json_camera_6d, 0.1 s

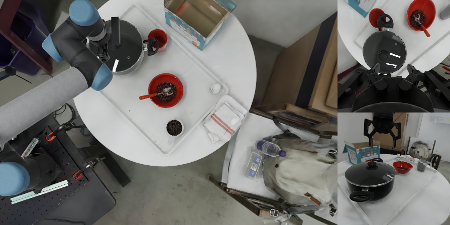R -246 -263 1042, 1 10 100, 4 99 -10, 85. Camera 1260, 0 -9 -100
{"arm": {"position": [-0.246, -0.263, 1.042], "rotation": [0.999, -0.042, -0.002, 0.042, 0.995, -0.095], "gripper": 0.085}}

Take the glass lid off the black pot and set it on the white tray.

{"arm": {"position": [-0.236, -0.302, 1.077], "rotation": [0.999, -0.042, 0.001, 0.042, 0.994, -0.096], "gripper": 0.085}}
